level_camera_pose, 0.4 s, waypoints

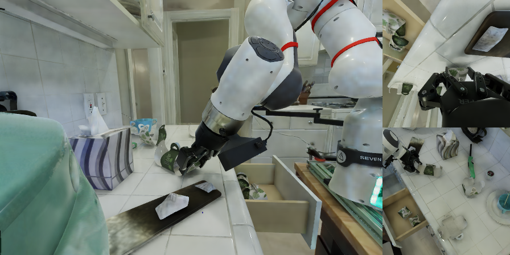R -4 217 480, -38 81 44, -75 1 -66, 63. Camera 450, -1 21 98, 100 2 0
R499554370462581544425501434063

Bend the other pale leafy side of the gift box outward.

R499550369465585540425500433078
